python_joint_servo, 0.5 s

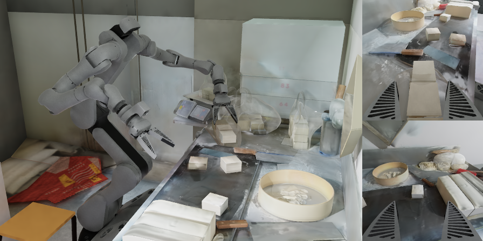R joints -99 -27 56 -150 75 -57 -23, 403 -470 236, 81 -17 -56, -21 -98 0, 118. L joints 53 70 7 -108 -35 29 -51, 495 224 125, 34 -62 -70, -88 -47 -1, 119. Camera 934 -1729 861, -32 88 -34, 94 34 0
right.servo_j([-1.730, -0.463, 0.984, -2.625, 1.300, -1.000, -0.396])
right.gripper.move(0.118)
left.servo_j([0.916, 1.222, 0.119, -1.882, -0.611, 0.506, -0.882])
left.gripper.move(0.119)

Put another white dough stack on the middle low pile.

right.gripper.move(0.120)
left.servo_j([1.223, 1.262, -0.327, -1.909, -0.621, 0.533, -1.059])
left.gripper.move(0.120)
